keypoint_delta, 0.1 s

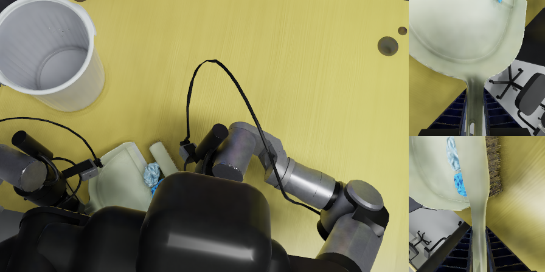R -39 1228 74, -41 88 -26, 82 48 32, 22. L -297 1237 48, 36 89 -27, 57 -44 -69, 26. Camera 1300, 0 98 19, 100 0 0

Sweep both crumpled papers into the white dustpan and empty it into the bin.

R475499484517509505480489491 L500500500485511518515488482
